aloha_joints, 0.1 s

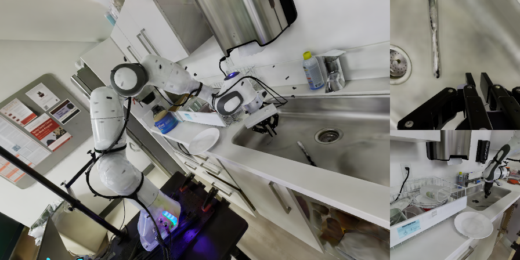R joints 1 36 -17 -117 14 156 -71, 585 -180 25, 6 -10 -99, -72 69 -11, 15. Camera 82 -744 615, 31 85 -43, 66 -51 -55
[0.026, 0.623, -0.288, -2.044, 0.236, 2.730, -1.241, 0.17]

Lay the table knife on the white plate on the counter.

[-0.103, 0.772, -0.216, -1.851, 0.255, 2.644, -1.314, 0.18]
